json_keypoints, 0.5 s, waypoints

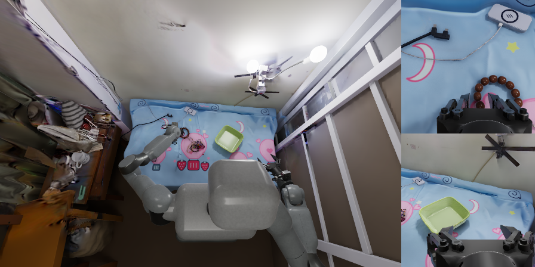R 298 -347 267, 78 20 -59, 26 -97 2, 89. L 567 235 29, 43 0 -90, -1 -100 0, 36. Camera 5 53 1412, 37 1 -93, 0 -100 0
{"right": {"points": [203.4, -370.4, 337.9, 283.6, -293.8, 266.6, 311.5, -399.6, 268.3]}, "left": {"points": [515.4, 235.5, 136.9, 566.9, 206.8, 28.7, 567.3, 263.1, 28.6]}}

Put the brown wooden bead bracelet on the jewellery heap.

{"left": {"points": [515.0, 236.3, 122.3, 566.2, 208.4, 13.8, 566.4, 264.1, 13.8]}}
